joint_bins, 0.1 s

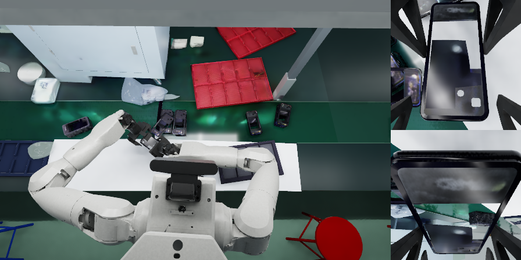R joints -48 -23 92 104 111 35 31, 405 212 130, 34 59 -73, -87 50 0, 72. L joints 25 64 -46 -106 -6 -2 77, 436 268 156, -17 -36 -92, -86 52 -4, 89. Camera 21 -26 1413, 36 1 -93, 6 -100 2

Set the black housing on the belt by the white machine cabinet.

128 128 128 128 128 128 128 176 128 128 128 128 128 128 128 253
